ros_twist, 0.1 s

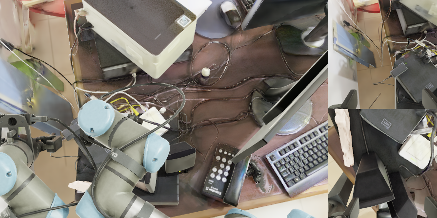R 347 13 369, 3 -18 -98, 94 -33 9, 87. L 370 261 444, 50 3 -87, 1 -100 -3, 87. Camera 82 -57 1462, 33 -1 -94, -4 -100 0

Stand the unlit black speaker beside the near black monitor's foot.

right_twist: {linear: {x: -0.083, y: 0.054, z: -0.009}, angular: {x: 0.03, y: 0.18, z: 0.58}}
right_gripper: {position: 0.088}
left_twist: {linear: {x: 0.000, y: 0.000, z: 0.000}, angular: {x: 0.00, y: 0.00, z: 0.00}}
left_gripper: {position: 0.087}
